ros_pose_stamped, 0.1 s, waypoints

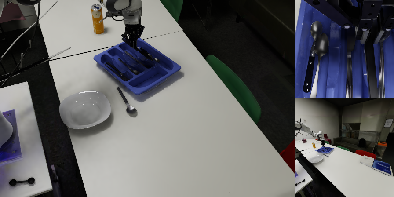R 675 251 116, 0 -1 -100, -93 -36 0, 11. Camera 246 -993 1111, 26 64 -72, 93 -37 0
pose: {position: {x: 0.6750, y: 0.2515, z: 0.1158}, orientation: {x: 0.825, y: -0.566, z: 0.003, w: 0.001}}
gripper: {position: 0.0108}

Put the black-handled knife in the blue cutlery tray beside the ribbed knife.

pose: {position: {x: 0.6816, y: 0.2715, z: 0.1125}, orientation: {x: 0.820, y: -0.572, z: 0.000, w: -0.001}}
gripper: {position: 0.0000}
